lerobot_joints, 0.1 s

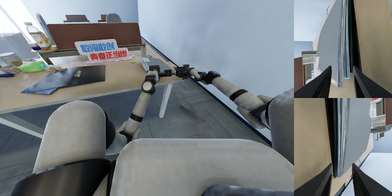R joints -32 45 -24 -89 -22 -21 -29, 675 -168 50, 69 60 -40, 46 6 89, 29. L joints -1 0 -27 -124 -89 18 -60, 629 -11 67, 86 -28 -43, -46 -7 -88, 34. Torso joints 409. Base. Camera 64 62 383, 69 0 -72, 0 -100 0
{"right_j1.pos": -32.2, "right_j2.pos": 45.2, "right_j3.pos": -23.8, "right_j4.pos": -89.1, "right_j5.pos": -21.7, "right_j6.pos": -20.6, "right_j7.pos": -28.6, "right_grip.pos": 33, "left_j1.pos": -0.8, "left_j2.pos": -0.4, "left_j3.pos": -27.3, "left_j4.pos": -124.4, "left_j5.pos": -89.1, "left_j6.pos": 17.9, "left_j7.pos": -59.6, "left_grip.pos": 38, "t1.pos": 408.7, "forward.pos": 0.0, "left.pos": 0.0, "turn_left.pos": 0.0}

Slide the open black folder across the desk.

{"right_j1.pos": -31.8, "right_j2.pos": 46.4, "right_j3.pos": -23.9, "right_j4.pos": -91.2, "right_j5.pos": -20.2, "right_j6.pos": -18.7, "right_j7.pos": -28.6, "right_grip.pos": 34, "left_j1.pos": -0.3, "left_j2.pos": -0.4, "left_j3.pos": -27.3, "left_j4.pos": -125.5, "left_j5.pos": -89.3, "left_j6.pos": 18.9, "left_j7.pos": -60.5, "left_grip.pos": 40, "t1.pos": 408.7, "forward.pos": -0.1, "left.pos": 0.0, "turn_left.pos": 0.0}
